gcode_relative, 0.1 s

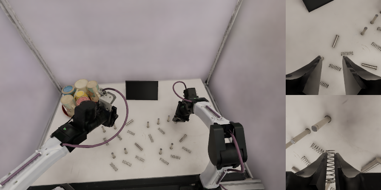R 369 -242 85, 40 23 -89, -32 -87 -37, 14. L 317 93 256, 77 -46 -45, -54 -84 -6, 36. Camera -105 -46 859, 66 -1 -75, -5 -100 -3

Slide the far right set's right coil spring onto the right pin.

T1 G91 G1 X2.4 Y0.8 Z1.2 A0.9 B2.3 C-2.0 S0.0
T2 G91 G1 X3.7 Y-12.2 Z-3.2 A0.1 B0.1 C-1.4 S36.6
